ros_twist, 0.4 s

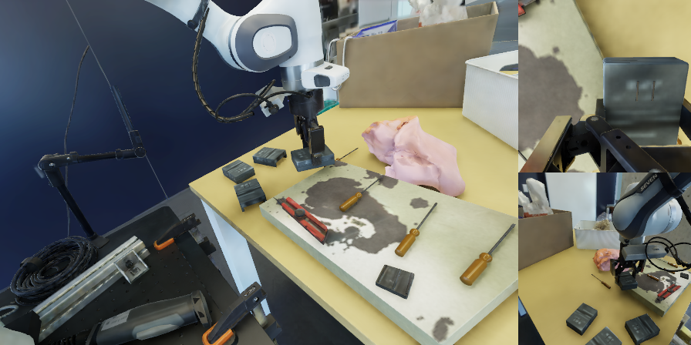R 654 57 80, -3 0 -100, 46 89 -1, 66. Camera 294 -361 377, 39 78 -49, 81 -55 -22

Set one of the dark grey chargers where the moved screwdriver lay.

twist: {linear: {x: -0.007, y: -0.072, z: 0.002}, angular: {x: 0.00, y: 0.00, z: 0.62}}
gripper: {position: 0.026}
